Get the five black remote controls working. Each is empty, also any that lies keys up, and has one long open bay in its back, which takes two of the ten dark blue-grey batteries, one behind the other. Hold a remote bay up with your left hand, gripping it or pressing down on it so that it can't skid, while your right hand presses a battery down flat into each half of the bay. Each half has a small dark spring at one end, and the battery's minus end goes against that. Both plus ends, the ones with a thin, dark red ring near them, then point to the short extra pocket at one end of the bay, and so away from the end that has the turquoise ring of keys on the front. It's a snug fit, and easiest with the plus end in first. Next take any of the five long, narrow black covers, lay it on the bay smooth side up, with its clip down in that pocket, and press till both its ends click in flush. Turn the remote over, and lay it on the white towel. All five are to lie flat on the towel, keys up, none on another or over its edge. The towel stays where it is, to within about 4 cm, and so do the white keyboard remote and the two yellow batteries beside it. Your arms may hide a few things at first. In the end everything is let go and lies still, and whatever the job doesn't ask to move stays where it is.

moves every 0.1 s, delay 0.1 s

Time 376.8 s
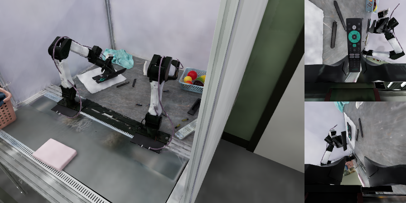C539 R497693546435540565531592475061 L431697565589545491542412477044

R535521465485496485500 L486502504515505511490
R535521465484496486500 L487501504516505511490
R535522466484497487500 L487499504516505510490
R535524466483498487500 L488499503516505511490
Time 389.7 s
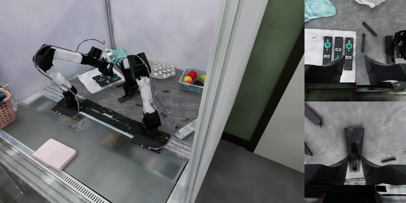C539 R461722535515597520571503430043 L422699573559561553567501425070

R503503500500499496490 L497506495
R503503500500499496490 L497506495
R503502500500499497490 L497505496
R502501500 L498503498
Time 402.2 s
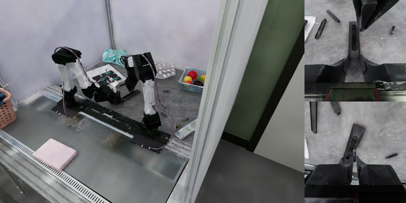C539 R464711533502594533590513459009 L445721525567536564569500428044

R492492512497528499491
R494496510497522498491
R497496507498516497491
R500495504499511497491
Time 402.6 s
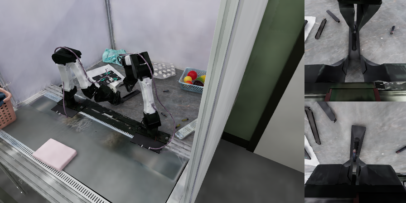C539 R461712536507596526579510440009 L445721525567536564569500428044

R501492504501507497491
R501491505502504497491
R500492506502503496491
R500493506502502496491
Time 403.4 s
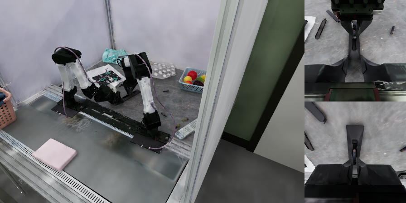C539 R461718535511598518575504434009 L445721525567536564569500428044

R501487506504502497491
R501487506504502497491
R501487507504502497491
R501487506504501498491
R500490504503501499491
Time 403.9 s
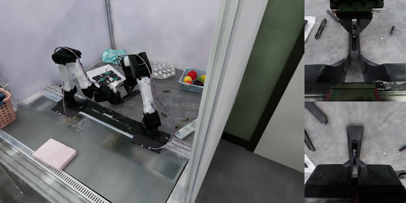C539 R461717536513597519574503433009 L445721525567536564569500428044

R500494501
R500495501
R499495502
R499495502
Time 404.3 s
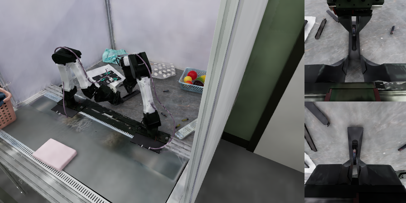C539 R461716536515597520574503432009 L445721525567536564569500428044

R499495502
R499496501
R499496501
R499496501
R500496501
R499497500
R500497500
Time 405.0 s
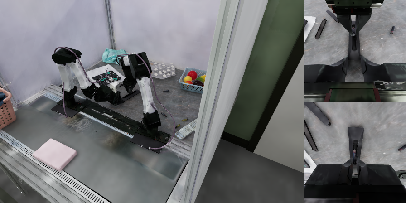C539 R461716536515597521574504432009 L445721525567536564569500428044

hold
hold
R500502499
R500502499
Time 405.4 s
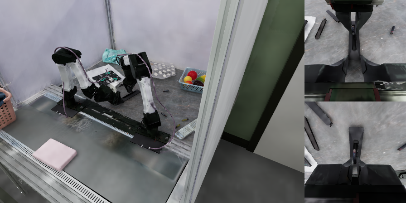C539 R461715536514597522574504432009 L445721525567536564569500428044

R500502499
R500502499
R500502499
R500502499
hold
R500505498498500499491
R501508498
R501511497497500499491
R501514497496500498491
R502516496495500498491
R502519496495500498491
R502519496495500498491
R501518497495500498491
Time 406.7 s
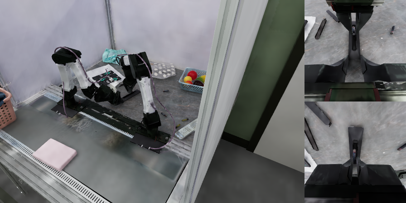C539 R461715536515597521574503432009 L445721525567536564569500428044

R501516496496500498491
R501515496496500498491
R501514497496500498491
R501514497496500498491
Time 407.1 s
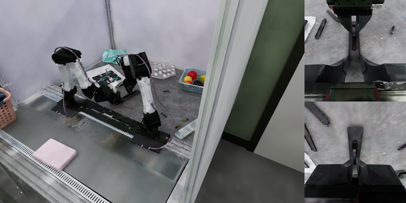C539 R461716536515597520574503432009 L445721525567536564569500428044

R501512497497500498491
R500507499
hold
hold
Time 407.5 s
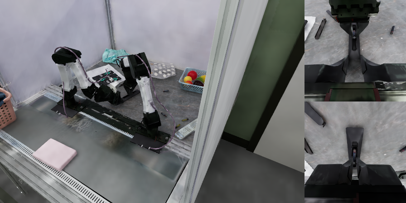C539 R461720536516597517574500432009 L445721525567536564569499428044

hold
R502500502
R504500504501501500491
R507500506501502501491
R508500508502503501491
R509500508502503501491
R511500509502503501491
R510500508502503501491
R508500507
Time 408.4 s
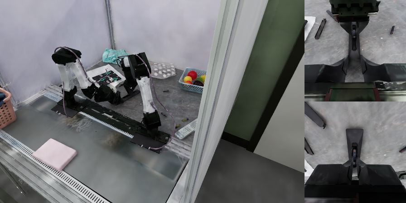C539 R462720536516597518573501431009 L445721525567536564569499428044

R506500505
R505500504
R505500504
R505500504
R505500503
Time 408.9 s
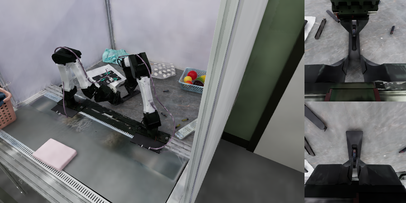C539 R463720537516597518572501431009 L445721525567536564569499428044

R504500502
hold
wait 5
R502500500500500499514
R501500500500500499511
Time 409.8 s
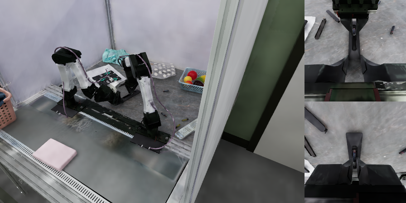C539 R464720538515597518571502430009 L445721525567536564569499428044

R501500500500500499510
R502501499
R501501496
R500501495
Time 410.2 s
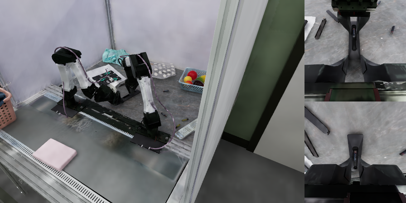C539 R464719539515597520571504430018 L445721525567536564569499428044

R500501496
R499488499502500501500
R498475502506500502500
R498475502506500502500
R497476502506500502500
R496480503505499503500
R496486502504499502500
R495488501503499502481
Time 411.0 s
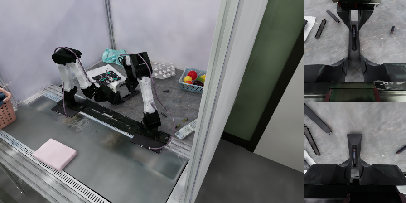C539 R465716539516596522571504430018 L445721525567536564569499428044

R495488501503499502481
R495489502503499503488
R496491502502500502500
R497495501
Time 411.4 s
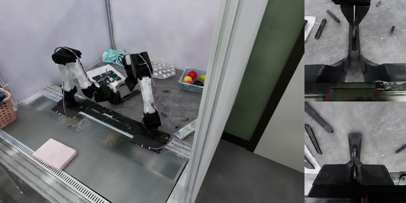C539 R465714539515596524571506430000 L445721525567536564569499428044

R497499500
R497503500
R497506499498500500500
R497508499
R496510498497500500500
R496513497496500500500
R496514497496500499500
R496514497496500499500
R496514497496500499500
R496514497496500499500
R496514498496500500500
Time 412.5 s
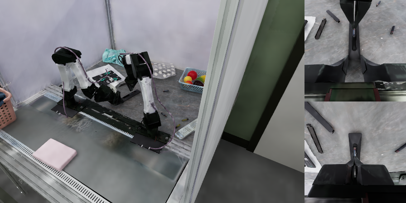C539 R465713539515596524571506430000 L445721525567536564569499428044

R496512498497500500500
R497507500
R497500501
R498498502
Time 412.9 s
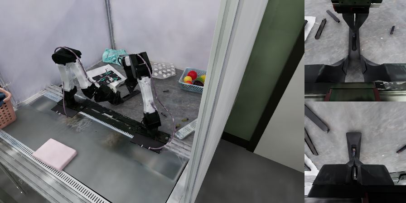C539 R464717538516597520572503430000 L445721525567536564569499428044

R498498502
R499498502
R499498502
R499498502
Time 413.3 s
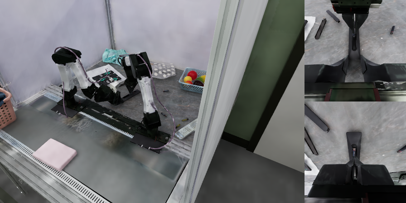C539 R464717538515597520571503430000 L445721525567536564569499428044

R500498502
R500498502
R499498502
R500498502
R500503501499500499500
R501508499498500499500
R501512498497500498500
R502516497495500498500
R502518496495500498500
R502517496495500498500
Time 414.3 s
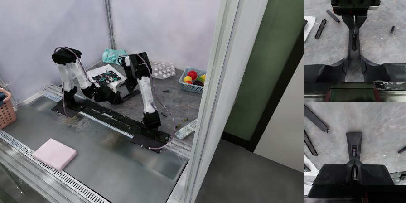C539 R464718538516597519571502430000 L445721525567536564569500428044

R503517496495500498500
R503520495494500497500
R503521495494500497500
R503521495495500497500
